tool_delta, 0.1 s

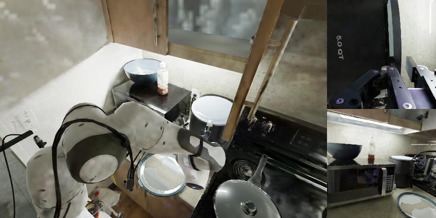R 243 582 636, 37 -10 93, -3 -100 -9, 21. Camera 883, 0 61 80, 100 0 0

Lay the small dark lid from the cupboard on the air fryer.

R500498504502501500524
